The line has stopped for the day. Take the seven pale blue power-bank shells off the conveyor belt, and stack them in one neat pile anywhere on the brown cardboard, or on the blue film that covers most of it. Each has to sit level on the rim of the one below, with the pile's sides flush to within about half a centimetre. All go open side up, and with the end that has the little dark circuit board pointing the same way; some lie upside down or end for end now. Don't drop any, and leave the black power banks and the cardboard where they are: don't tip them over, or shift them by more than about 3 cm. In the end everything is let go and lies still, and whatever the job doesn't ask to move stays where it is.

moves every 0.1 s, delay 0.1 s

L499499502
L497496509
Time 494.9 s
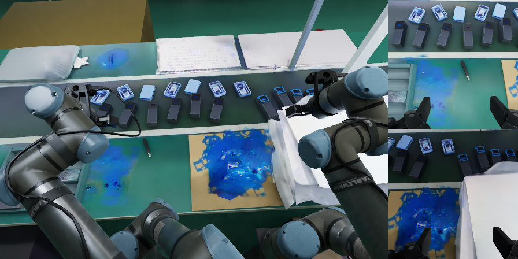C555 R590659374497590544600500505088 L415660367499590544600498505088

L494492520500502500500
L491488533500503500500
L489487545499504500500
L489488557499504500500
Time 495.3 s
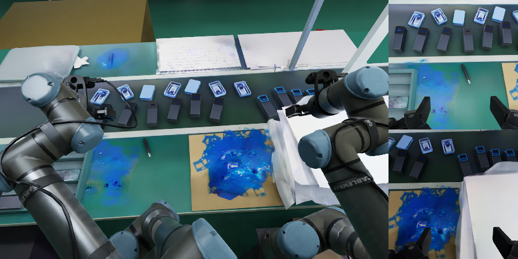C555 R590659374497590544600500505088 L412657375500590543600498503088

L490491569499505500500
L494496581499506501500
L499504593499506501500
L508513603499507501500
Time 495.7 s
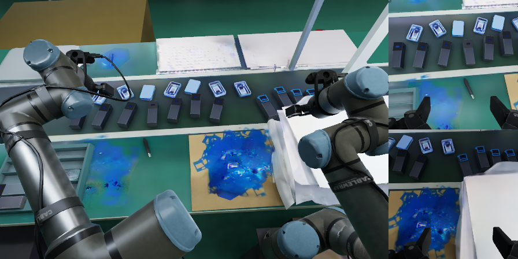C555 R590659374497590544600500505088 L408655400503591542600499496088

L518524610500507500500
L530535615500507500500
L543548616500507500500
L556559614500507501500
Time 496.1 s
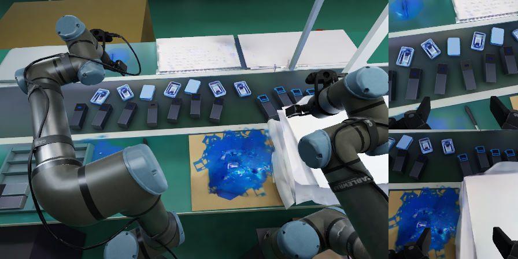C555 R590659374497590544600500505088 L414664440506591541599499488088

L568569608500507501500
L578578599500507501500
L586584587500507500500
L590588574500506500500
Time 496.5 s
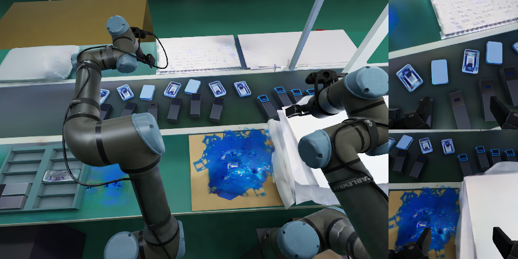C555 R590659374497590544600500505088 L437689479509591541598500479088

L591589560500506500500
L588587547500505500500
L582581534500505500500
L573571524500504500500
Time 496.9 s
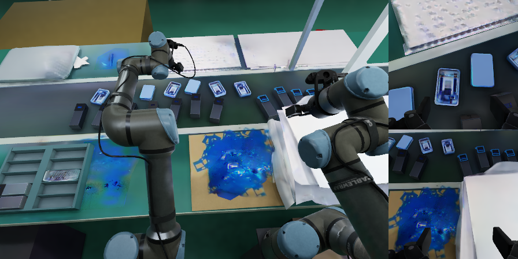C555 R590659374497590544600500505088 L468721502512591540596500472088

L560559515500503500500
L545545509501502500500
L528528504
L513513502
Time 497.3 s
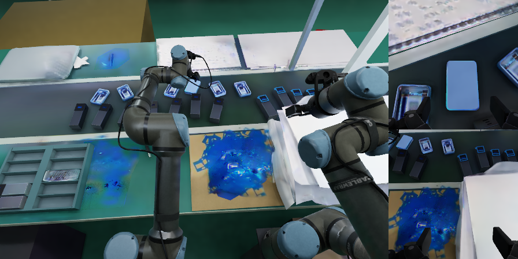C555 R590659374497590544600500505088 L488741508513591540595500469088

L504503501
hold
hold
hold
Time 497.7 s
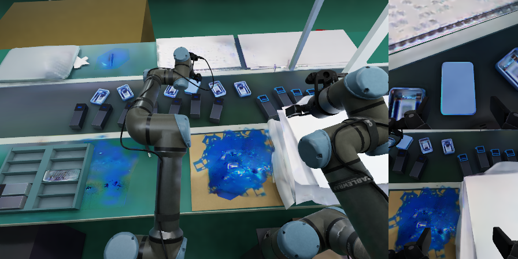C555 R590659374497590544600500505088 L490743509513591540595500468088

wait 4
L501521503
L502559507
L503574509
L502549505
L501514502
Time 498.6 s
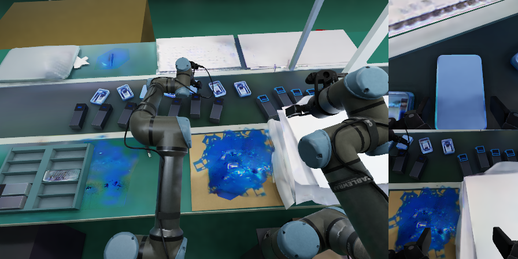C555 R590659374497590544600500505088 L491761511513591540595500468088

hold
hold
hold
L500499500500500500460
L500499499500500500460
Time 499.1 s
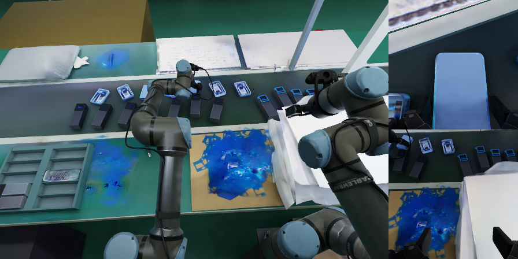C555 R590659374497590544600500505088 L491763511513591540595500468088

L500499499500500500460
L499499499500500500460
L500499500500500500460
L500499500500500500460
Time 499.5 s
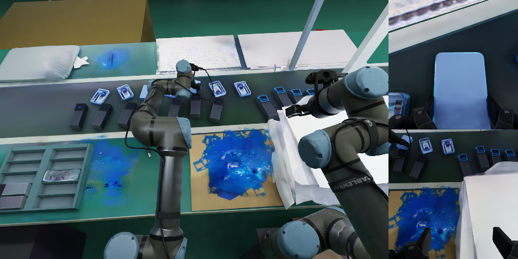C555 R590659374497590544600500505088 L491763511513591540595500468075

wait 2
L499482498
L497451493
L495439489
L496460492
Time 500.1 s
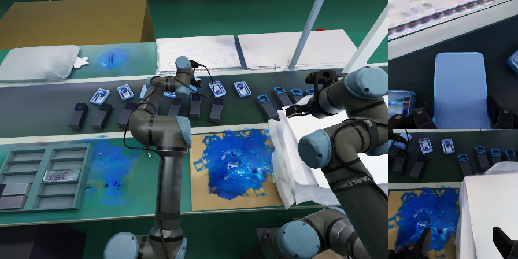C555 R590659374497590544600500505088 L491753509513591540595500468075

L498489497
hold
L499502500
L499502500
L499502500
L499502500
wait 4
L498498498499499499490
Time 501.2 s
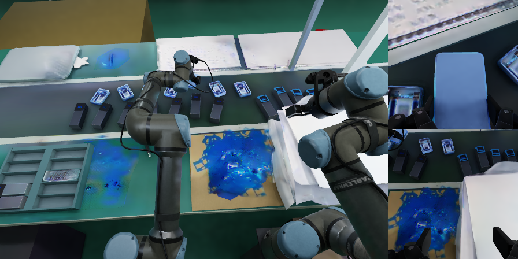C555 R590659374497590544600500505088 L490746508513591540595500468075

L494491492496497495490
L487479482491493490490
L480463471486488485490
L475451460482484481490
L473441449478480477490
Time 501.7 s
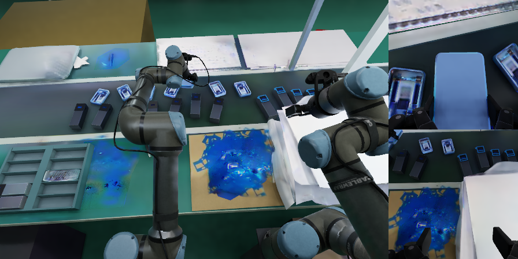C555 R590659374497590544600500505088 L485739500522593531596484479075

L473430439475476474490
L474419432473473472490
L477410427471470471490
L480405426470469470490
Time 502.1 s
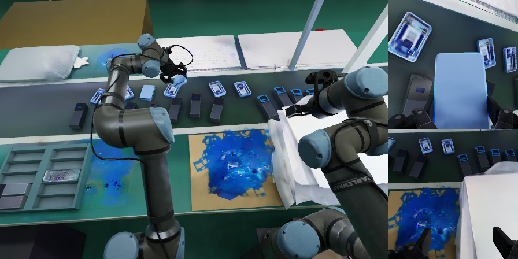C555 R590659374497590544600500505088 L477714478547587513585451518075

L484402428469468470490
L487403433469469470490
L490407439471470471490
L491415447473472473490
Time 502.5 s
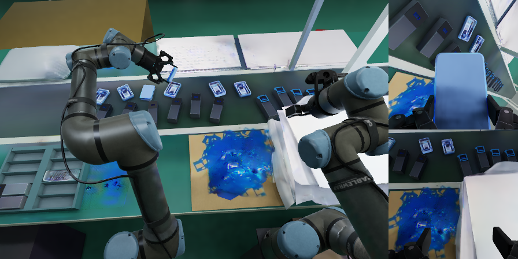C555 R590659374497590544600500505088 L472679452574566508546441566075

L492426456476475477490
L494439466480480481490
L495455475485485485490
L497472485491491491490
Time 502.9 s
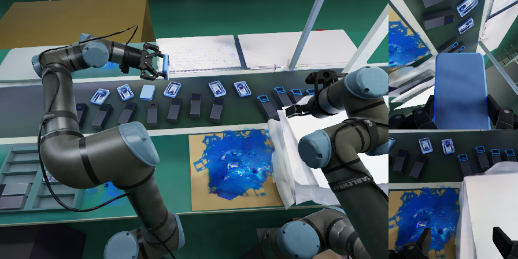C555 R590659374497590544600500505088 L469654437587546517506455589075

L499488493496496496490
L501496497
L501499499
L500498499
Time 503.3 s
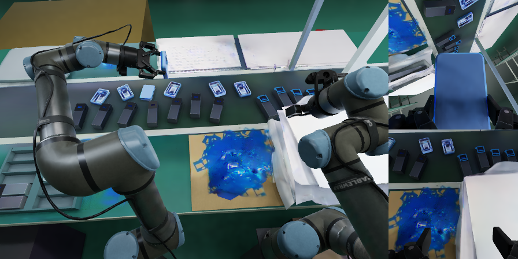C555 R590659374497590544600500505088 L469649435589541519499460592074

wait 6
R498500501
R494498506500502503500
R487496513501504506500
R480494520501506510500
R473493526501508512500
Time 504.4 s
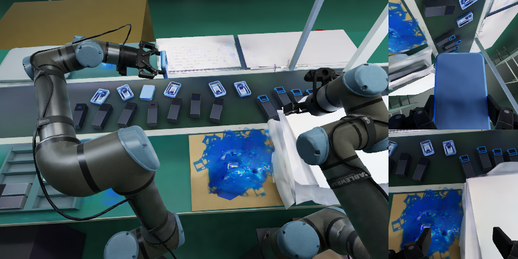C555 R587658377495589544600505502088 L469649435589541519499460592074

R466491531501510515500
R460490536501512518500
R455489540500512520500
R450489544498513522500
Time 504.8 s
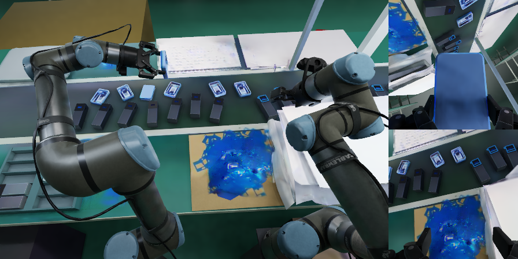C555 R574655388483587546596524489088 L469649435589541519499460592074

R445488546497513524500
R441488547496514526500
R439489547495514527500
R437490547493513528500
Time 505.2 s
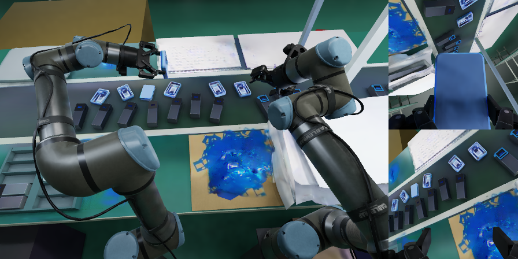C555 R554651403465581546581551472088 L469649435589541519499460592074

R436491546491512528500
R435493544489511528500
R435495541487510528500
R436497537486509527500
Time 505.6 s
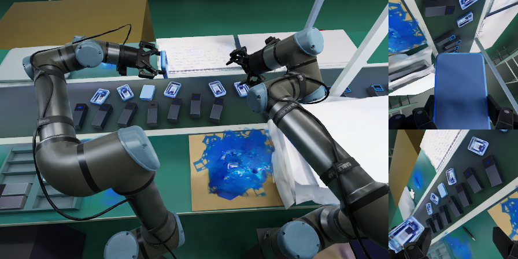C555 R530648419445572543554570453088 L469649435589541519499460592074

R438498534485507526500
R440501530484506525500
R444504526483504524500
R448506521482503522500
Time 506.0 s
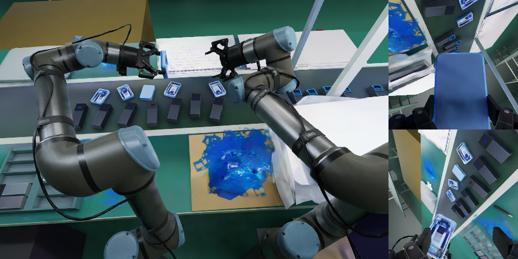C555 R507648430428559536526571435088 L469649435589541519499460592074

R452507517483502520500
R456508514483501518500
R461509511484500515500
R466510508485499513500
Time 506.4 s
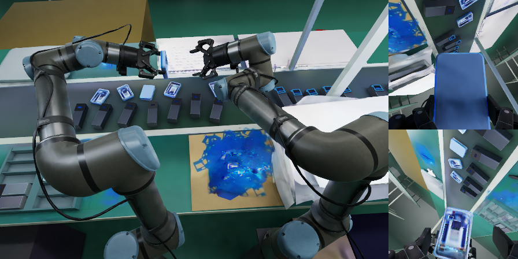C555 R490650436416547526508559419088 L469649435589541519499460592074

R471510505487499511500
R476510503489499510500
R481508502491498507500
R486507501493498505500
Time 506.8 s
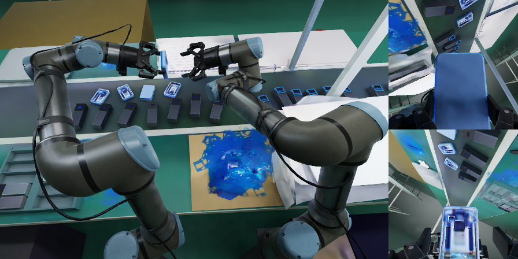C555 R480654437410539518502545411088 L469649435589541519499460592074

R491504501496499503500
R496502500
hold
hold
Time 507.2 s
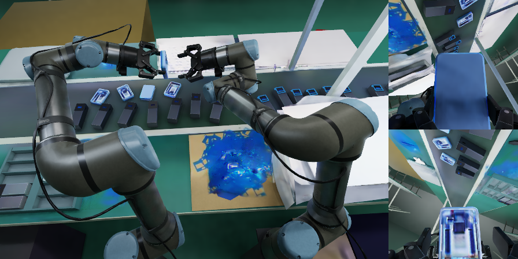C555 R477655438408536515502541409088 L469649435589541519499460592074

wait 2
R486501501
R460501502
R448501503501500500500
R465500501
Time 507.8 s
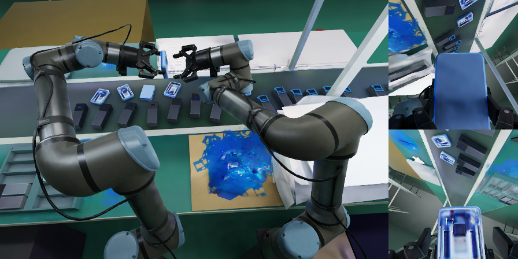C555 R469655438408537515502541409088 L469649435589541519499460592074

R489500501
hold
hold
hold
R500499500500500500460
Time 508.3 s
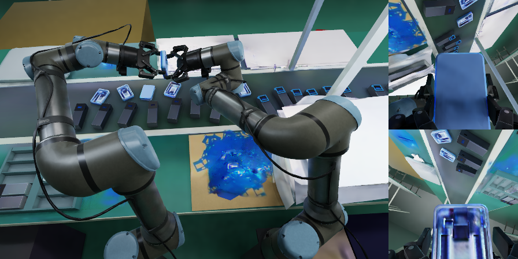C555 R463656438408536515502541409088 L469649435589541519499460592074

R500499500500500500460
R500500500500500500460
R499500500500499501460
R499500500500500501460
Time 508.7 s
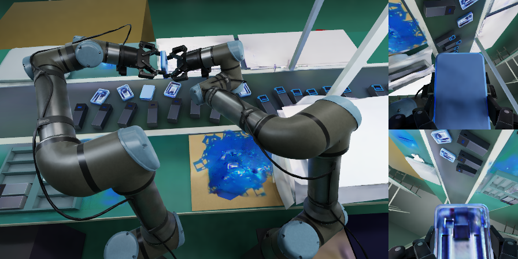C555 R464656438408536515502541409074 L469649434589541519499460592074

R499500500500500500460
hold
hold
hold
